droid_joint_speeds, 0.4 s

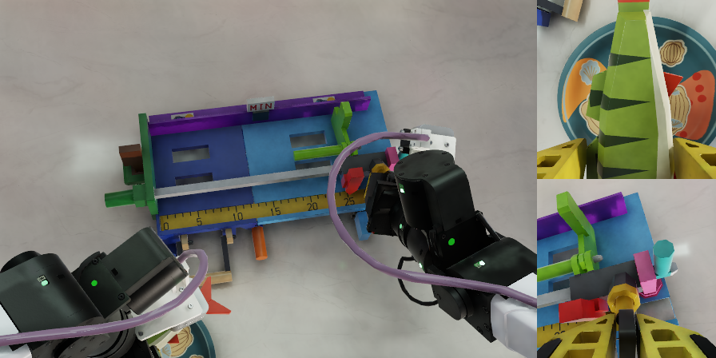R joints 27 73 37 -9 13 28, 327 -185 109, 72 11 -68, -4 -98 -20, 11. L joints -52 74 52 -60 0 9, 144 122 96, 7 -11 -99, -88 -48 -1, 53. Camera 3 2 859, 40 -5 -91, -3 -100 4

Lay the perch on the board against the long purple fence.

[0.00, 0.00, 0.00, 0.00, 0.00, 0.00, 0.91, 0.00, 0.00, 0.01, -0.01, 0.00, 0.00, 0.48]
